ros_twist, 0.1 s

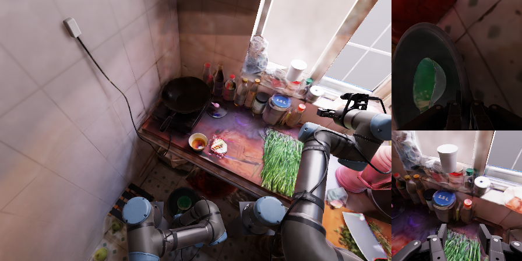R 380 -553 1141, 75 -9 -66, -11 -99 1, 53. L 96 63 77, 61 17 -78, -67 -41 -61, 12. Camera -157 40 1809, 54 -1 -84, 0 -100 1

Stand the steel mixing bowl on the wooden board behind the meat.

right_twist: {linear: {x: 0.000, y: 0.000, z: 0.000}, angular: {x: 0.00, y: 0.00, z: 0.00}}
right_gripper: {position: 0.053}
left_twist: {linear: {x: -0.131, y: -0.027, z: 0.142}, angular: {x: 0.01, y: 0.00, z: -0.50}}
left_gripper: {position: 0.000}
